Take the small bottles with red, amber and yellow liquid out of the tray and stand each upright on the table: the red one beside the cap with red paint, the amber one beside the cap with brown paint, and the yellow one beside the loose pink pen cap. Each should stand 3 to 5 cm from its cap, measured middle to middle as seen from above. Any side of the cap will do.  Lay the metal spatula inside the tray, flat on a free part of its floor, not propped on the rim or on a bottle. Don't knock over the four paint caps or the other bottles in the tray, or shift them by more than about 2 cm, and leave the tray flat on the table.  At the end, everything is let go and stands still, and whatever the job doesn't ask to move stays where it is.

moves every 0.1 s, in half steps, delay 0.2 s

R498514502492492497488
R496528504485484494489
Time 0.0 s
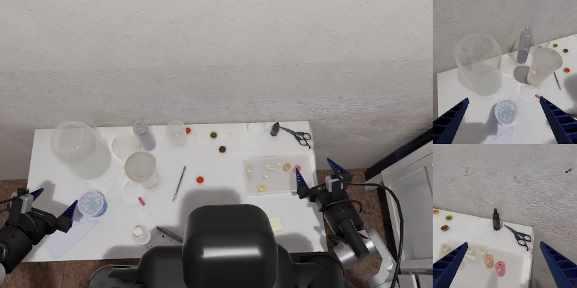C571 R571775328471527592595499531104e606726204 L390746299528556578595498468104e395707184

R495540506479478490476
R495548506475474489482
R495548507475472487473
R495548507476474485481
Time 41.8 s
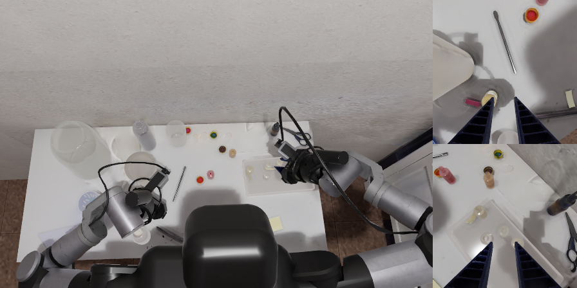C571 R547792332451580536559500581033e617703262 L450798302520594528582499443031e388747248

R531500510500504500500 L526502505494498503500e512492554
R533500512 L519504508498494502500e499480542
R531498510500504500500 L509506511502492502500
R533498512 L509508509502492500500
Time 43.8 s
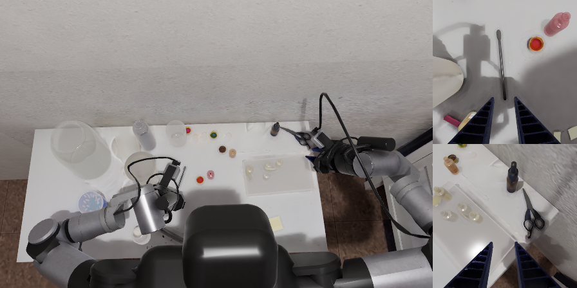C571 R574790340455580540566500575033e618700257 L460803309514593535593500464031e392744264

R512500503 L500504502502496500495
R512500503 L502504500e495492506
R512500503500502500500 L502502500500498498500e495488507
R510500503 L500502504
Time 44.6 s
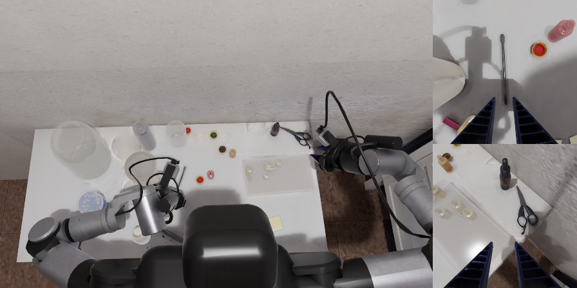C571 R578790342456580541567500574033e618700257 L460804311513592538594500467027e392744265

R508500503 L502502502502496498500
R508498503
R508498503 L502502500e499492508
R508500503 Le499492510
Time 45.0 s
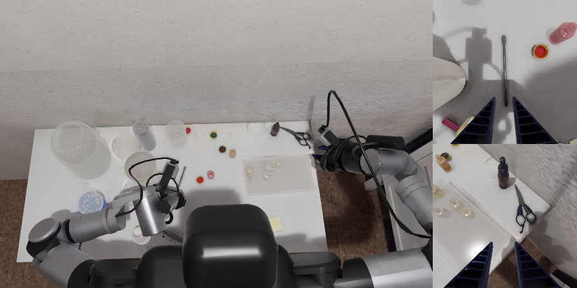C571 R579790342456580541568500573033e618700256 L461804311513591539595500469027e392744265

R510500503 L500502502502498500500
R508500503500502500500 L500504502
R506500503e503512494
Re503512494
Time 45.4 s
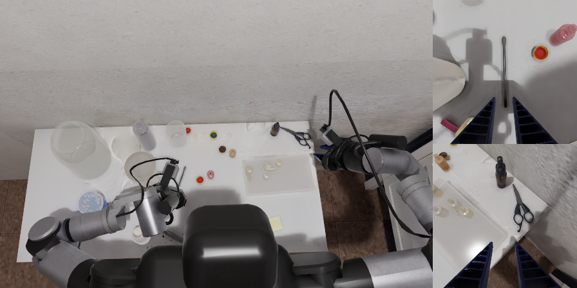C571 R580790342456580541568500573033e618700256 L461804312513591540595500470027e392743265

hold
hold
hold
hold
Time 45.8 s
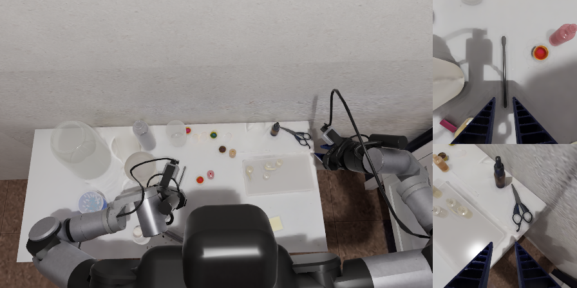C571 R581790343456580542568500573033e618702256 L461804312513591540595500470027e392744265

hold
L500512500
L500524500
L500530496
L500522498
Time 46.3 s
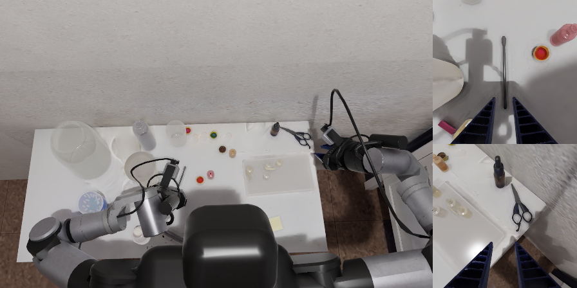C571 R581790343456580542568499573033e618702256 L461806312513591540595500470027e392744265

L500522498
L500524500
L498528498
L498516498
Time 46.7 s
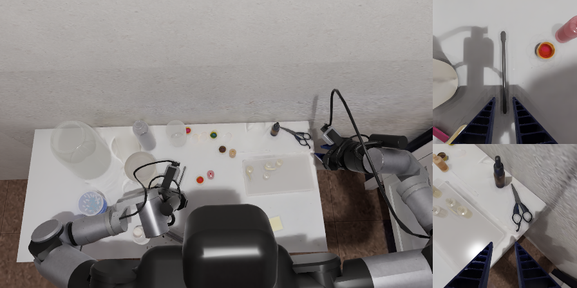C571 R581790343456580542568499573033e618702256 L461811312513591540595500470027e392746263

L498510498500500500492
L500508500500500500492
L500508500500500500477
L502504500500500500481
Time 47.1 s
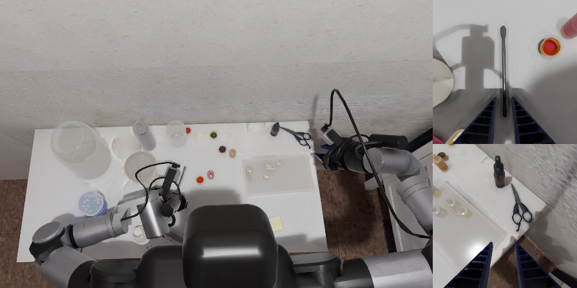C571 R581790343456580542568500573033e618702256 L461814311513591540596500470022e393747262

L500494498500500500493
L500484498500500502495
L500472500500500500495
L504466504500500498495
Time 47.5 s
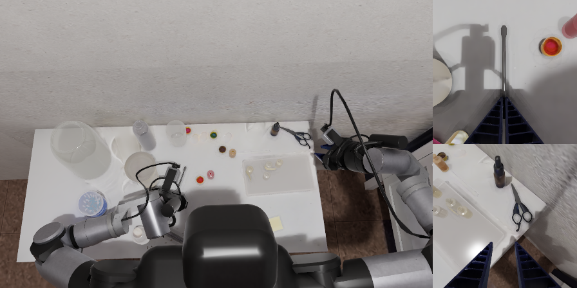C571 R581790343456580542568500573033e618702256 L461814311512591540596500471006e393747262

L500466502e500498504
L500466502e500498504
L504470500
L502482502
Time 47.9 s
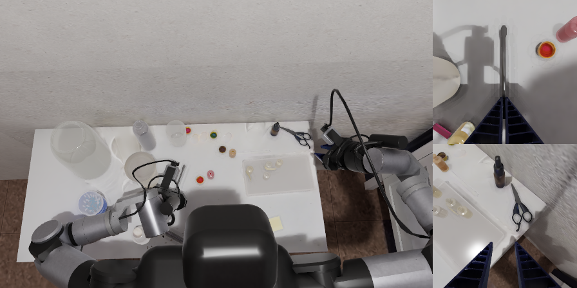C571 R581790343456580542568500573033e618702256 L461809311512591540596500471006e393746263

L500490504
L500496500
hold
hold
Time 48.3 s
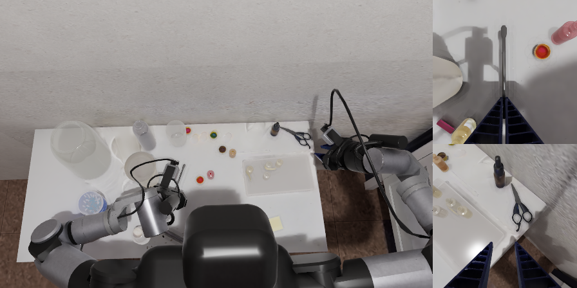C571 R581790343456580542568500573033e618702256 L461806311512591540596500471006e393746264

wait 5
L510494503502506500495
L520488504500512500495
L528486503500514500495
L527486507500514500495
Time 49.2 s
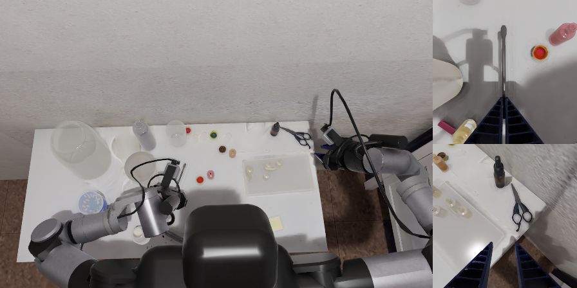C571 R581790343456580542568500573033e618702256 L462805311513591540595500468006e393745265

L520492504500510500495
L520492504500508500495
L524492503500512500495
L528490503500514500495
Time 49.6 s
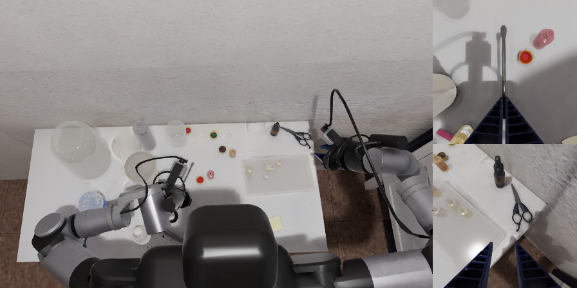C571 R581790343456580542568500573033e618702256 L467802312517590539592500460006e395745269

L528490503498514500495e511488527
L528490503498514500495e513486530
L523490507500512500495
L526492503500512500495
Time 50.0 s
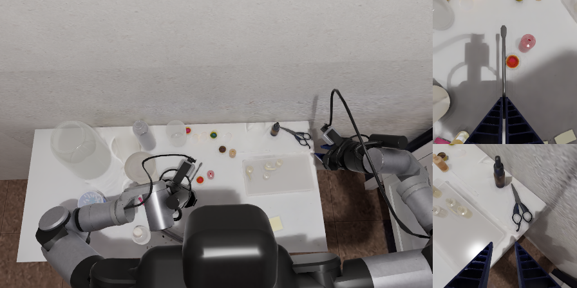C571 R581790343456580542568500573033e618702256 L472800313521591537587500452006e397744273

L530492501500514500495
L530492501500514500495
L528494503500514500495
L528494501500514500495
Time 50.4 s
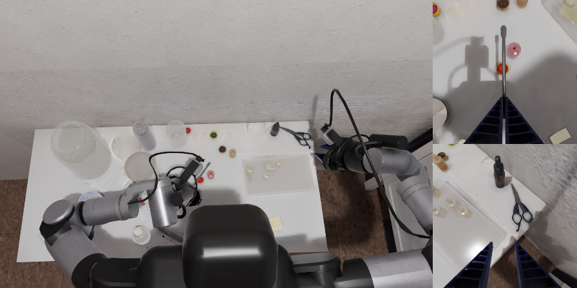C571 R581790343456580542568500573033e618702256 L478798314524590535582500443006e400743277

L524494501498512500495
L526496499498514500495
L530498501500514500495
L532498500500514500495
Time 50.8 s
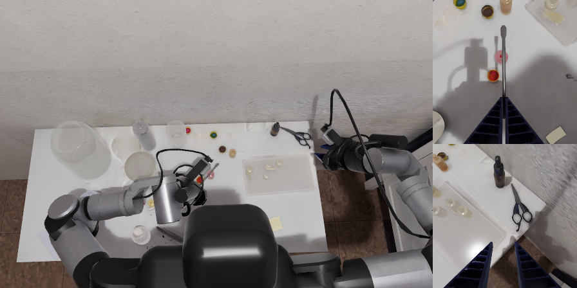C571 R581790343456580542568500573033e618702256 L483796314527591532576500436006e403742280

L530498499500514500495e518490520
L530498499500514500495e518490520
L524498499500512500495
L527500497498512500495
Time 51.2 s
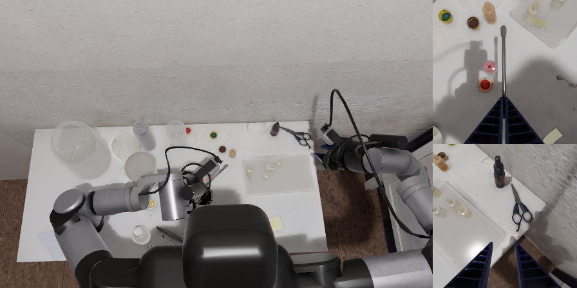C571 R581790343456580542568500573033e618702256 L489795314530591530570501428006e407741284

L529502497498514500495
L530502499500514500495
L530502499500514500495
L532502498498514500495
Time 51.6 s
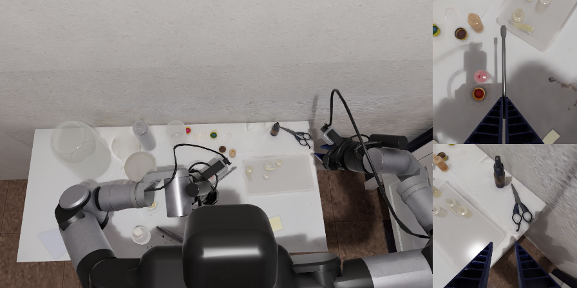C571 R581790343456580542568500573033e618702256 L494795314533591527562501422006e410740287

L526502499498512500495
L524504499500512500495
L527506497500512500495
L530506497498514500495
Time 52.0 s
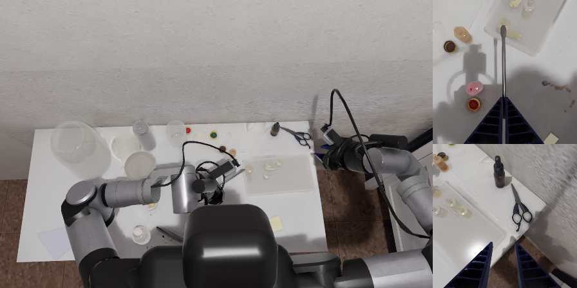C571 R581790343456580542568500573033e618702256 L500795313535591523555500416006e414740289

L530504497498514500495
L530504499500514500495
L529506497500512500495
L528506499500512500495e526510503
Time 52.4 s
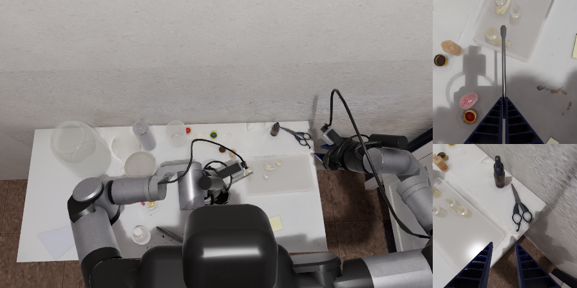C571 R581790343456580542568500573033e618702256 L505796313537591520546500411006e418740291

L528508499498514500495
L528508501498512500495
L530508503500512500495
L532508500500512500495
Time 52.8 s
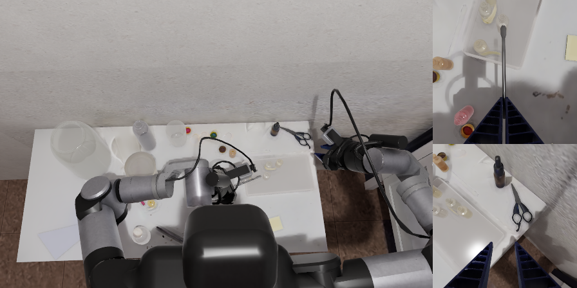C571 R581790343456580542568500573033e618702256 L511797313539591516537500407006e423741292

L522506501498510500495
L522508501498510500495
L526510505500510500495
L530510503500512500495
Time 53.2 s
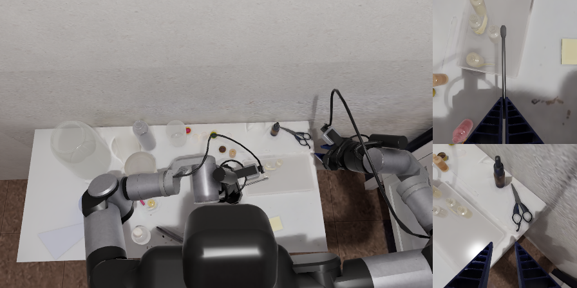C571 R581790343456580542568500573033e618702256 L516798313540591513529500404006e427741293

L528510503500512500495
L526510503498512500495
L526512505498512500495
L525512507500512500495
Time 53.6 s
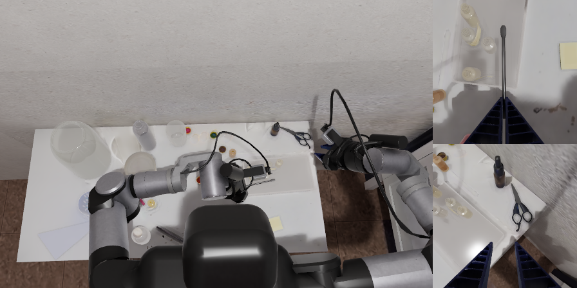C571 R581790343456580542568500573033e618702256 L522800314541591509521501402006e432741295

L525514507500512500495
L527514507498512500495
L518510504498506502495
L515512506500506502495
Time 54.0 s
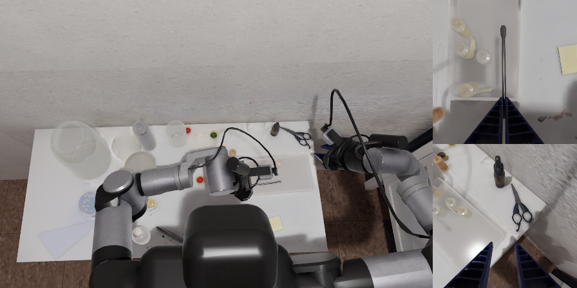C571 R581790343456580542568500573033e618702256 L527802315542590505511501401006e437740295

L519516506500510500495
L521520508498512500495
L515514506498508500495
L513516508500506500495
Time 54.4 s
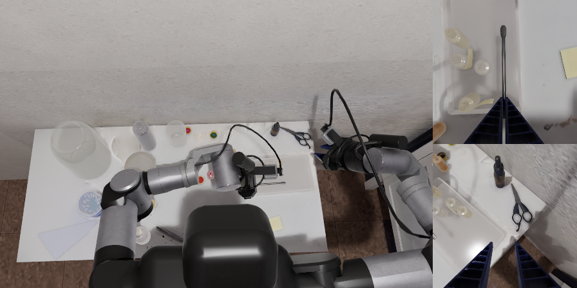C571 R581790343456580542568500573033e618702256 L531805317542591502505500400006e441740296

L515522506500508500495
L513526506500510500495
L509526505500508500495e516492504
L508528503e514492504
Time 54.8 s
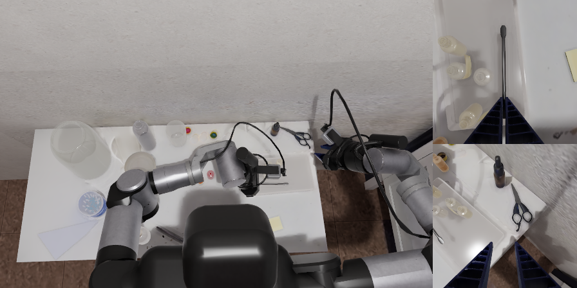C571 R581790343456580542568500573033e618702256 L534808318542591500498501400006e445740296

L504520502
L502514498
L502512498
L502512498498502500514
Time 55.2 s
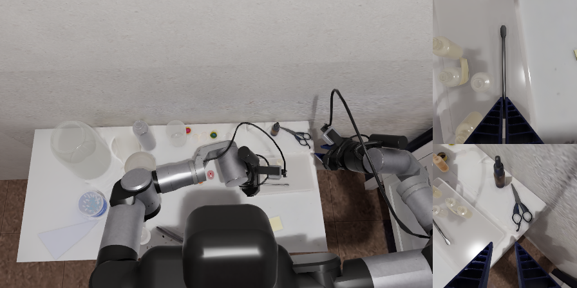C571 R581790343456580542568500573033e618702256 L535812319542591499496501400006e447739296

L500508498498502500512
L500492498498500500509e499484510
L502478498e496478514
L502470502
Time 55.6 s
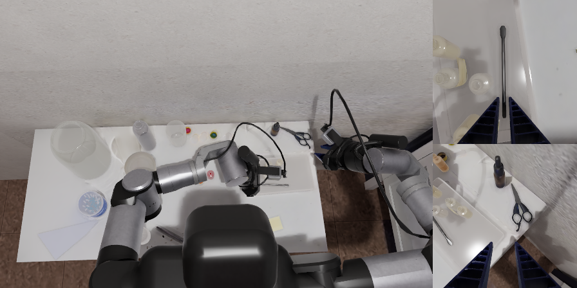C571 R581790343456580542568500573033e618702256 L535813319542591498495500400016e447739296

L500478498
L500476500
L500474500
L502470500
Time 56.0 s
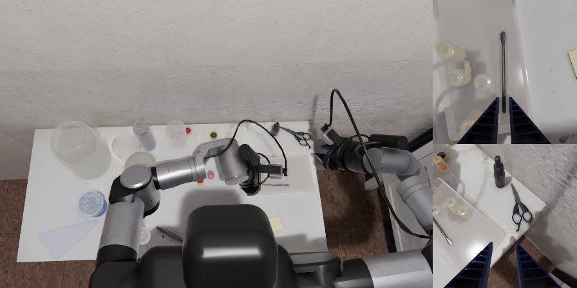C571 R581790343456580542568500573033e618702256 L535809319542591498495500400017e447736298

L502470498
L502468498
L502468500e497474512
L502474500e497476510
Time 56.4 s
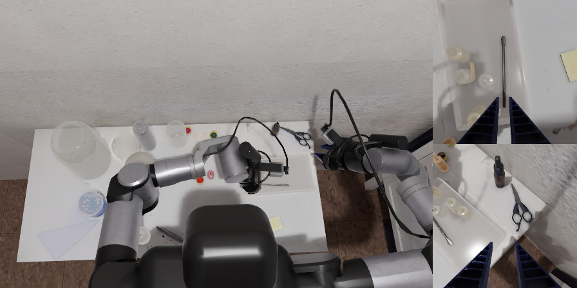C571 R581790343456580542568500573033e618702256 L535803319542591498495500400017e446733299

L496476502502500500534
L488476499500500500534
L488472499500500500521
L488474499500500500505
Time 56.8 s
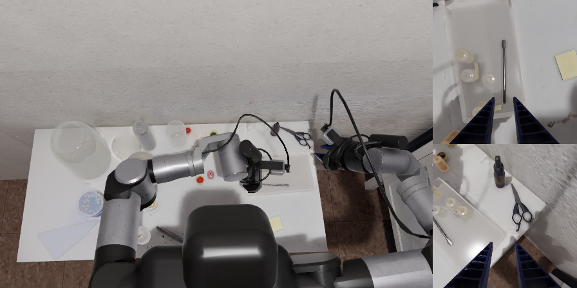C571 R581790343456580542568500573033e618702256 L534798319542591498495500400037e445729301

L490472499
L490478501
L496488500
hold
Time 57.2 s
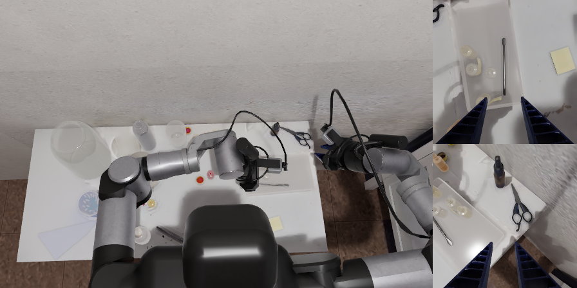C571 R581790343456580542568500573033e618702256 L532792319542591498495500400050e442727302

hold
hold
hold
hold
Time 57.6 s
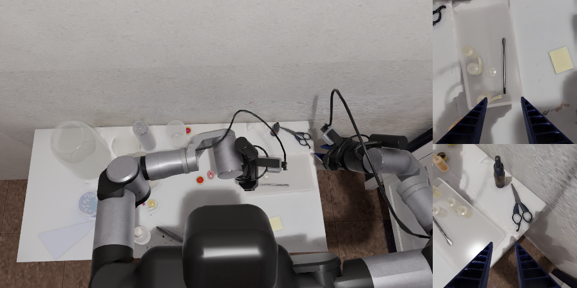C571 R581790343456580542568500573033e618702256 L531792319542591498495500400050e441726302

hold
hold
hold
hold
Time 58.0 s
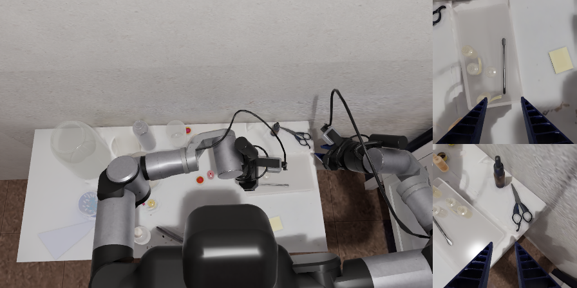C571 R581790343456580542568500573033e618702256 L531791319542591498495500400050e441726302

hold
hold
hold
hold
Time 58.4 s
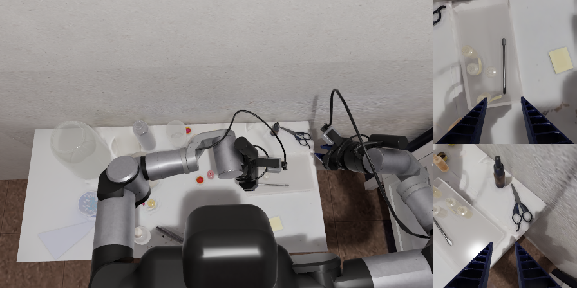C571 R581790343456580542568500573033e618702256 L531791319542591498495500400050e441726302

done
